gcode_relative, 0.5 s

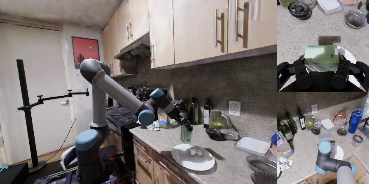R 561 -181 160, 57 -28 -78, -29 -95 13, 59. Camera 22 -658 468, 42 90 -10, 90 -43 -6

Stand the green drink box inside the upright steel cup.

G91 G1 X30.3 Y-144.7 Z20.0 A1.7 B-7.8 C-6.0 S19.2
